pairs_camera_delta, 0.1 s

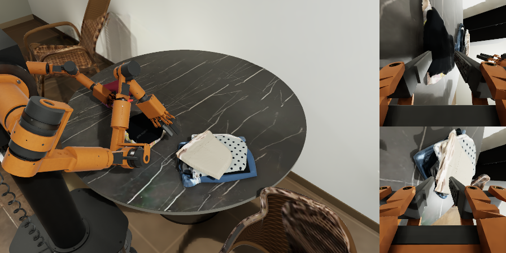R -67 22 1280, 56 66 49, 75 -16 -65, 29. L -314 -73 1532, 80 60 0, 31 -42 -85, 44. Camera 1053, 0 -74 -68

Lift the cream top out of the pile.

R: position x=+1 y=-1 z=+1 rotation rx=+0.5 ry=+1.5 rz=+1.4 grip=+2 | L: position x=-5 y=-12 z=-5 rotation rx=+0.2 ry=-0.1 rz=+0.1 grip=+2
